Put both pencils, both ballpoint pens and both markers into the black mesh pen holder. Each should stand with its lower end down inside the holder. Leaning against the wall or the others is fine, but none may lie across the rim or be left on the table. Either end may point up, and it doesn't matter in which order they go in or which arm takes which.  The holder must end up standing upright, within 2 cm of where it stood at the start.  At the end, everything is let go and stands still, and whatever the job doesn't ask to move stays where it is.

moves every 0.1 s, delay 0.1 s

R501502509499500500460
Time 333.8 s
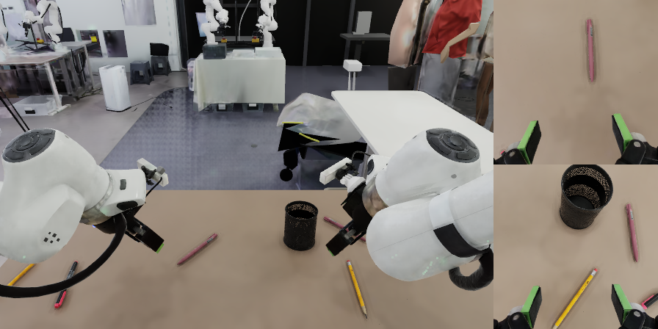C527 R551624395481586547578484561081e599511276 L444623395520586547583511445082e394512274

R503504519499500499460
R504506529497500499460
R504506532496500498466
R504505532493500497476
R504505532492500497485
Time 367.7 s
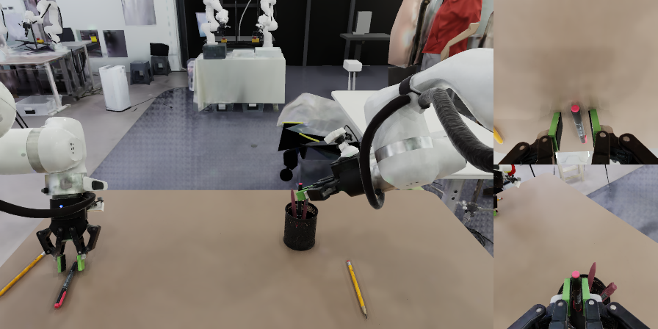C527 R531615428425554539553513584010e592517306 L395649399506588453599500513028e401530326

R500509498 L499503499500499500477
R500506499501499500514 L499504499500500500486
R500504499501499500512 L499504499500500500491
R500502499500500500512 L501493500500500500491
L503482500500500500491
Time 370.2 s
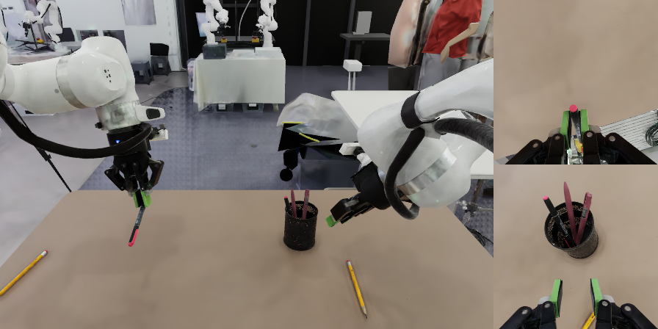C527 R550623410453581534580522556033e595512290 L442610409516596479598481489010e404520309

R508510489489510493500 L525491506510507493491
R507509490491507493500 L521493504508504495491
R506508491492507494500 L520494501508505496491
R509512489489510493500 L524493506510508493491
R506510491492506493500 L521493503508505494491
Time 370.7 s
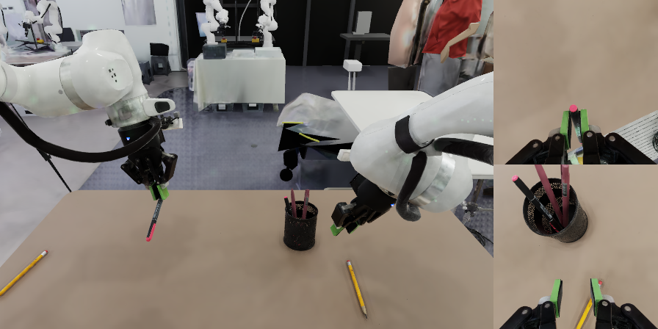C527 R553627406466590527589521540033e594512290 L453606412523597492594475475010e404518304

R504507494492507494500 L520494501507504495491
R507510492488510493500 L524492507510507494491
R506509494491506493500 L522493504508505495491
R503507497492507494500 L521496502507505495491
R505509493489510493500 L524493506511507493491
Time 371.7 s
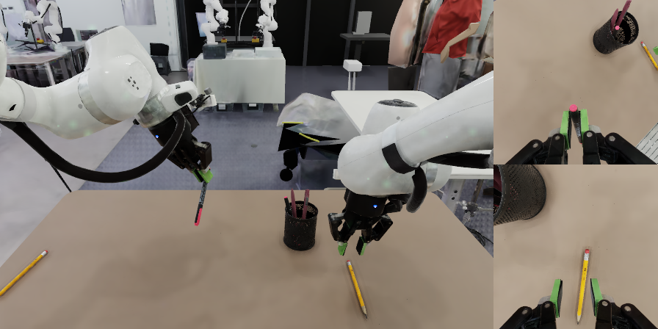C527 R557635399490600503599509510033e593514297 L476598417543589514579470447010e405516299

R504506495493507495500 L525494507510507494491
R503504497495504496500 L522494505508505494491
R501504500496503497500 L523499503508505495491
R503504496495504497500 L526495507511507493491
R503504497496502497500 L523496504507505494491
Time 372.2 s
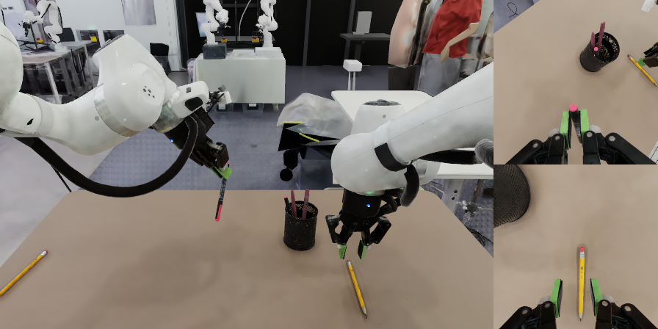C527 R558638398497600494600503500033e593515302 L489595420553582522570473433010e407517300

R502503500498501498500 L522500504506505495491
R503504497498502498500 L525495507510507494491
R502503497 L523496505507504495491
R502503499 L523501505506504496491
R503503499 L526496508508506495491
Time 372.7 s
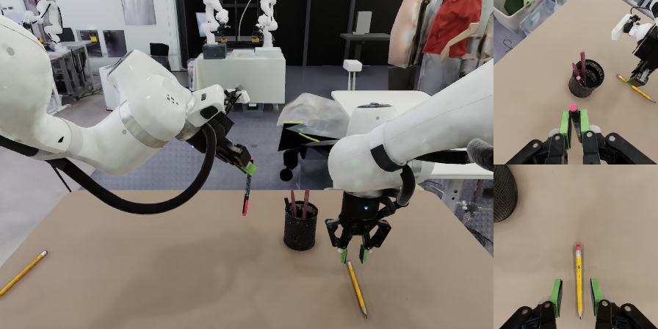C527 R559640397499599490600501497033e593516305 L501595422562573527560477423010e411518303

R503502499 L522496505506504495491
R502502499 L523501505505503496491
L526497507507504496491
L523497505505503496491
L522503506504502497491
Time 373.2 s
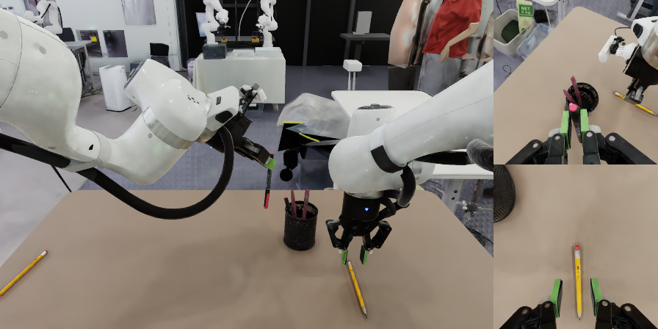C527 R559640397499599490600500497033e593516305 L514593425570565530552482416010e415521308

L524499506505504497491
L522498505504503497491
L519503505503502497491
L516501505504502497491
L515499503503502497491
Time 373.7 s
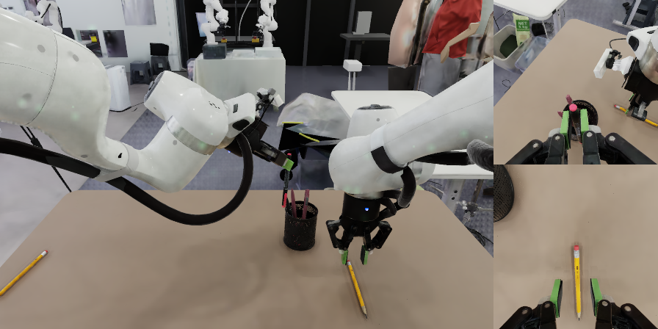C527 R559641397500599489600500497033e593516305 L524594427574560530547486413010e419525313

L513503504502501499491
L511500503502501499491
L511500503502501498491
L509502502
L507501502
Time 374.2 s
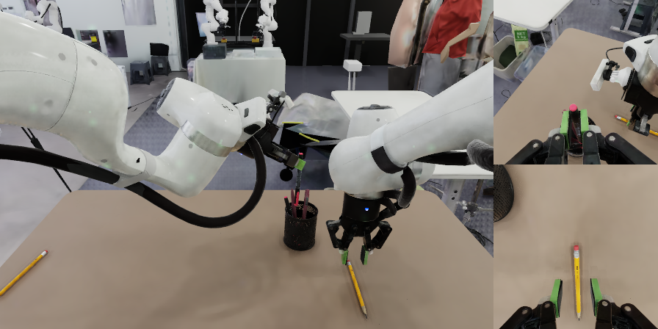C527 R559641397500599489600500497033e593516305 L531594428577556531544488411010e422528316

L508500502501501500491
L505501502
L505502502
L506501502
L506501502
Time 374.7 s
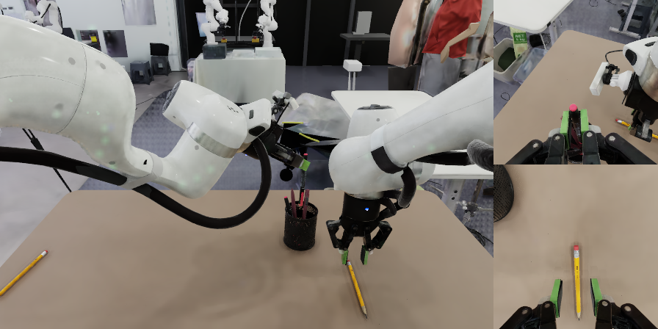C527 R559641397500599490600500497033e593516305 L534595429577556530543489411010e423529317

L503501501
hold
hold
hold
R500507500 L499510499
R500515499 L499520497
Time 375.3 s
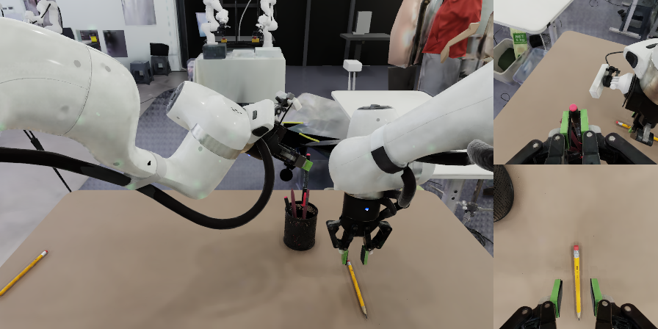C527 R560641397500599490600500497033e593516305 L535596429577556531543489411010e424530318

R500519499 L499531496
R499516500 L500532496
R499510501 L499531496
R499508501 L499529496
R500507501 L499523497
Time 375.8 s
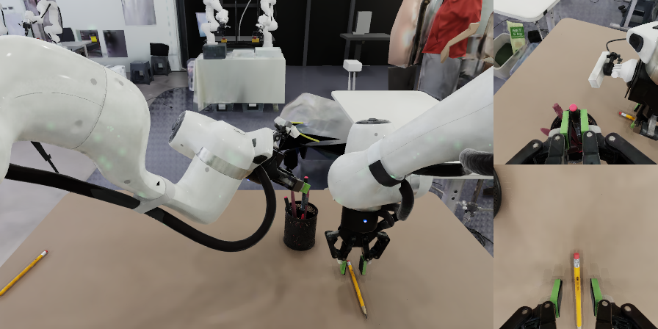C527 R559648396500599490600500497033e592518308 L534611427577556530543489411010e425533322

R500505500 L499517498
R500504500500500500466 L500510499
R500503500500500500466 L500508499
R500502501500500500470 L500507499500499499514
R500502501500500500479 L500505500500499499513
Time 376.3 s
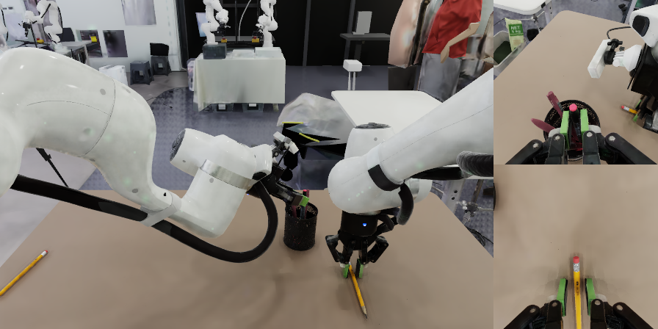C527 R559650396500599490600500497020e592518309 L534618426577556531543489411010e425535324

R500502500500500500489 L500503500500500500513
R500502500500500500494 L500501500500500500505
R500498500500500500494 L490496497
R500494500500500500494 L479492494
R500488501 L468491492500500500512
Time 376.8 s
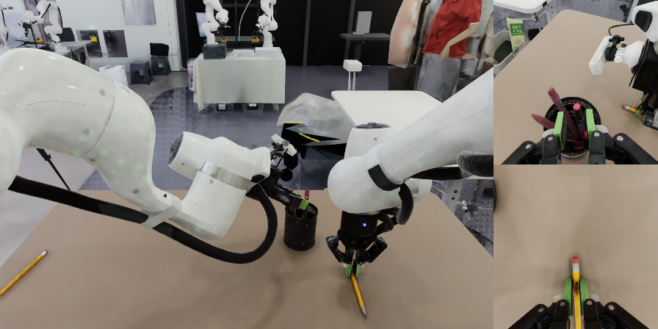C527 R559649396500599490600500497006e592518309 L531619426577556531544489411023e424534324

R499483501 L465493491499501500512
R499487500 L477498493499501500510
R498486500 L477498494499500501500
R497482501501499502494 L472498494498499502500
R497482502 L474499494
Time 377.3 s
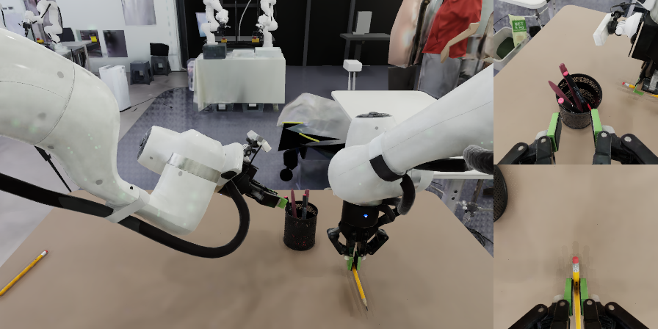C527 R559643397500600491600500497006e592517306 L517616423576557531545489411035e417527317

R498482501501499502494 L474498494497499501500
R497481503502498502494 L471501495497498502500
R497482503502498502494 L475501495498499503500
R497480501502498503494 L474499494497499503500
R495481503503497504494 L472502495495498504500
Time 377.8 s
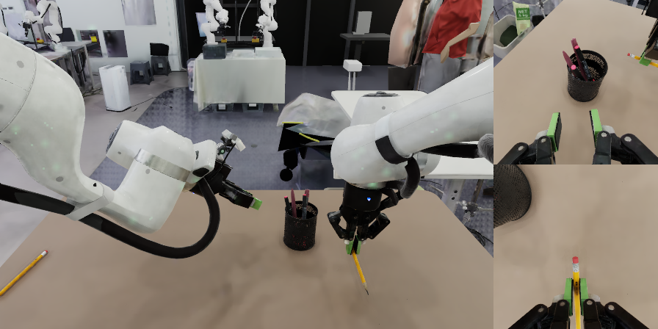C527 R558634399497600494600503500006e593515300 L503615420573561531548486413035e412522311

R496483504503498503494 L474502496496498503500
R496482503503497504494 L474499495496499503500
R495482505505496505494 L471502494495497505500
R496483505504497504494 L474502495495498504500
R496483503505496504494 L475500495495498504500
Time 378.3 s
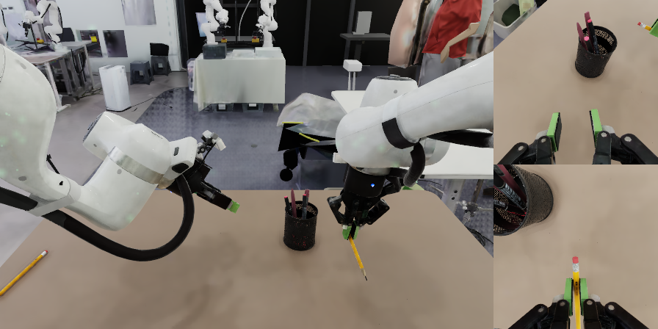C527 R556625402490600501599509506006e594513295 L489616418567568529553483417035e408519305

R493483506506495506494 L472503496494497505500
R495484505505496505494 L474504496495497505500
R495484503505495505494 L474501495494497505500
R492483508508494507494 L471503494492496507500
R494485506507496507494 L474503495493497506500
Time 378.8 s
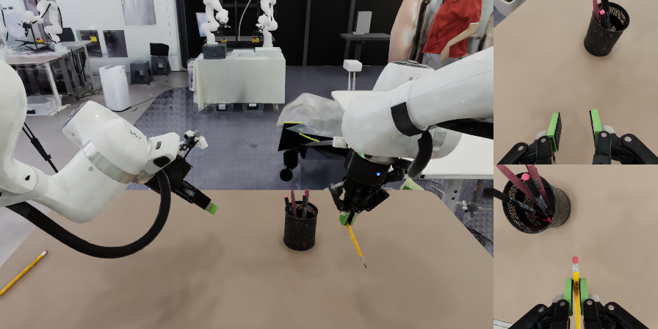C527 R553617405482598510597517515006e594512290 L476618416560576525559480422035e405517301

R495485504507495507494 L474501496493497506500
R491483508509492508494 L471504496492495507500
R493484507507494507494 L474503496493496507500
R493485505507495507494 L473501495493497506500
R490483509510493508494 L472504494491496508500
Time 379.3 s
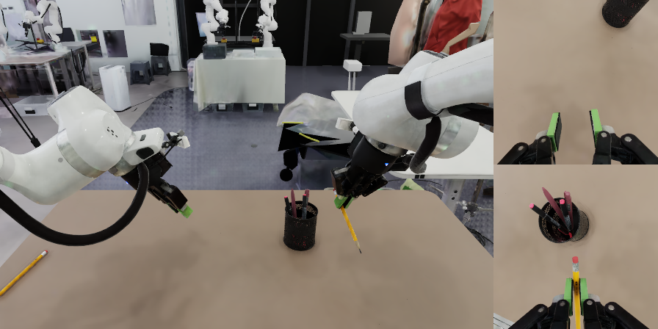C527 R551609408470593520593525526006e595511285 L462619415550584519566478428035e402515298

R493486508508494507494 L474504497493496507500
R493487507507494507494 L474501498493496506500
R490484511509493509494 L472504495492495507500
R491485509508494508494 L473504496493497507500
R492487508508494507494 L474502498493497506500
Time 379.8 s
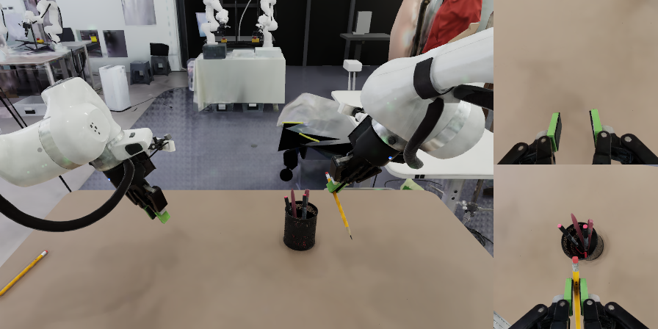C527 R546601414454584530585532542006e596511284 L447621412537592510575477438035e400515298

R489485510510493508494 L473504496491495507500
R491487509508494507494 L474504498493496507500
R493490509507494507494 L475503499493496506500
R490489511509492509494 L473505496492495507500
R491490509508494508494 L473505498493497506500
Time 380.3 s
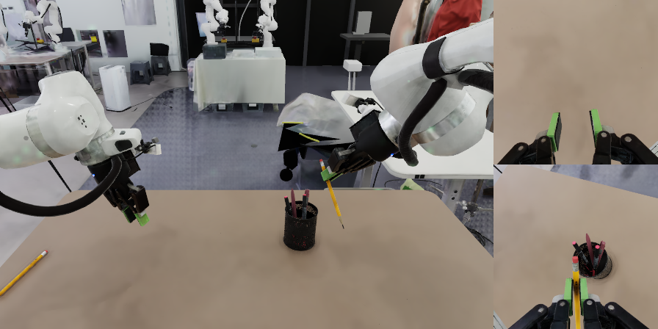C527 R542596418441573535576534556006e597511285 L434623410526597500582478447035e399516300

R493492508508494507494 L475503499493497506500
R490490508510493508494 L473505496491495508500
R492491508508494508494 L474504498493496507500
R495494509508494507494 L474504499493497506500
R490491509510492509494 L472506495492496507500
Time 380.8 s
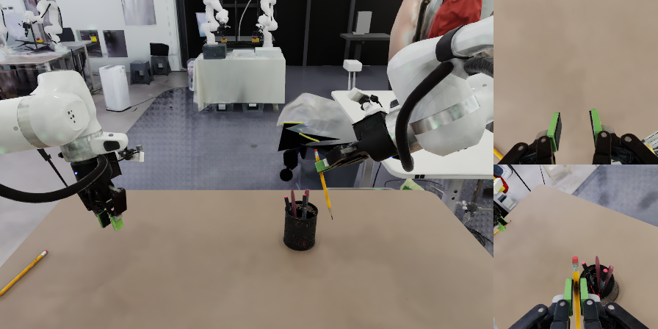C527 R539592422429559537564534568006e597512289 L420625408515598488588481456035e398517304

R493492508508495508494 L475505498493496506500
R495496508508495507494 L476504500494496506500
R491492507510493507494 L472505496492496507500
R493494507508495507494 L475504497493497506500
R497497508506496506494 L475505499494497505500
